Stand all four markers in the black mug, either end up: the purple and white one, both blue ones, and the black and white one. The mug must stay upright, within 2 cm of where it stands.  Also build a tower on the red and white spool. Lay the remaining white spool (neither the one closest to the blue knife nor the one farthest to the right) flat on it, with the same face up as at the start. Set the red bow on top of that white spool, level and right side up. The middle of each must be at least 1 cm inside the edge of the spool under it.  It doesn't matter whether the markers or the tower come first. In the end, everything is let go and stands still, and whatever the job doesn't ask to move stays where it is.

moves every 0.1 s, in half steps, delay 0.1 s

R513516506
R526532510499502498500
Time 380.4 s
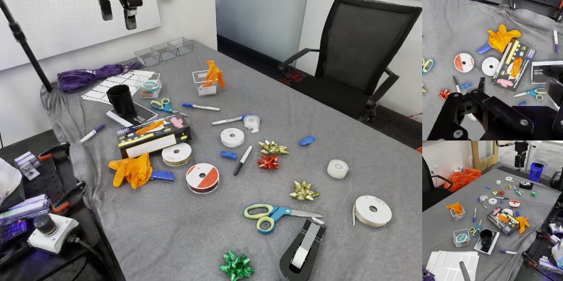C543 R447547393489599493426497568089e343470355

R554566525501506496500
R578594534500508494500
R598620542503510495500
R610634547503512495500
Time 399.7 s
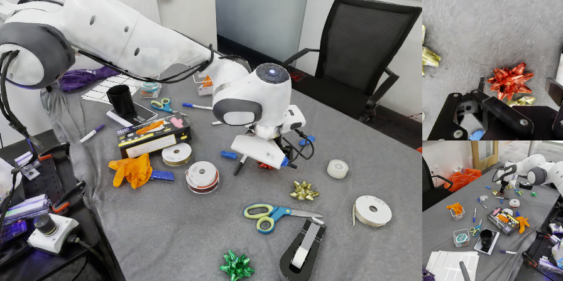C543 R534653386509598516418498558089e420541366

R515506500499498492460
R515506500499498492460
R510506499500498494460
R506504500501498496460
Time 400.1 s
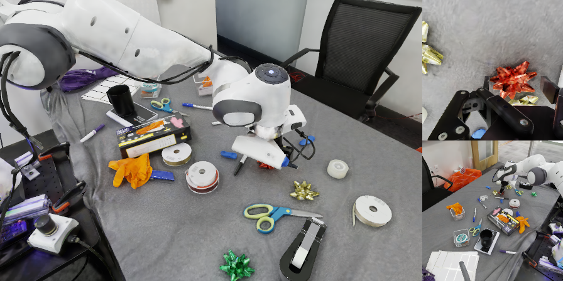C543 R536653386511598516419500558073e420542366

R504502499501498497460
R500500500500498500460
R497504499501498502460
R497502499501500502460
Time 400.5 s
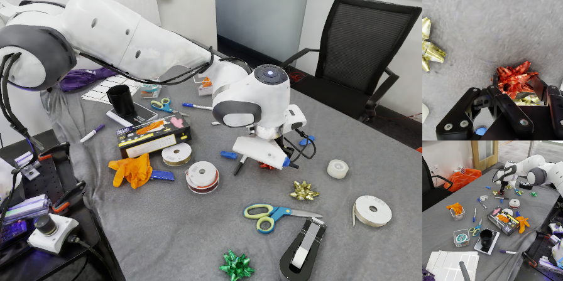C543 R537653386512598516418501557055e420542366

R497502499501500502460
hold
hold
hold
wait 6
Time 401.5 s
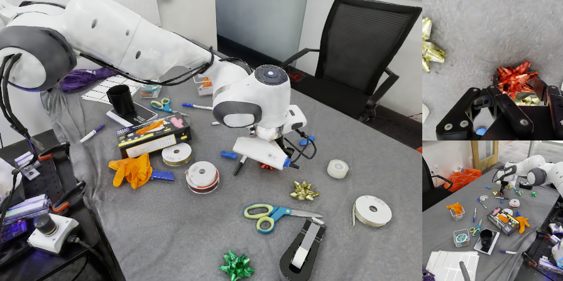C543 R537653386512598516418501557055e420543366

hold
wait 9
R496480501
R498458501
R480422496500508500490
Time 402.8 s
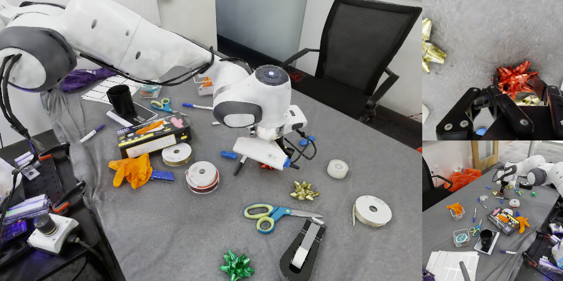C543 R537653386512598517418500557055e420542366

R466384492499518498490
R424376478499540498490
R424396478497540499490
R381410469495554497490
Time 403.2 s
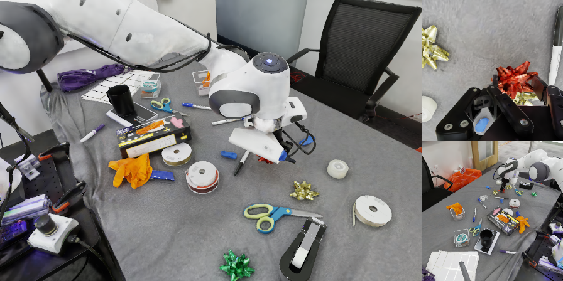C543 R534644385512598517423498564055e418532366

R351420462495570497490
R324420456494582496490
R304416454495586497490
R289420452497586499490
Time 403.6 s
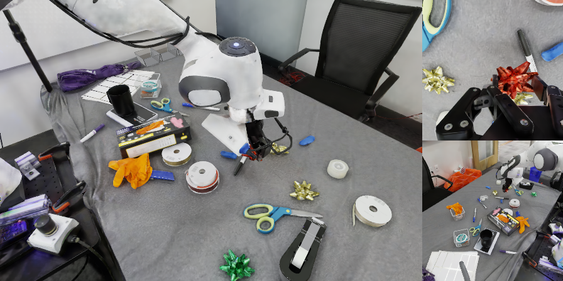C543 R520635380517598511447499585055e409511369

R301434457497578499490
R329440465498570494490
R382460479499548492490
R426482492501532491490
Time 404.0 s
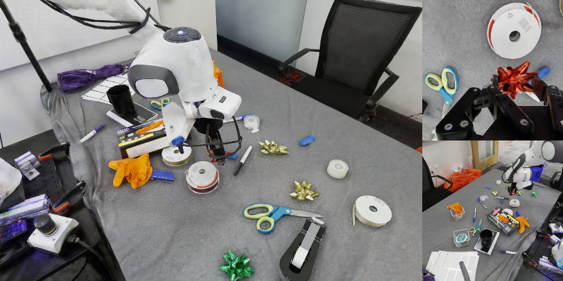C543 R495630373516599503480501598055e395494373

R461488498501518491490
R485486499501512489490
R499478503501508489490
R504474505501506489490
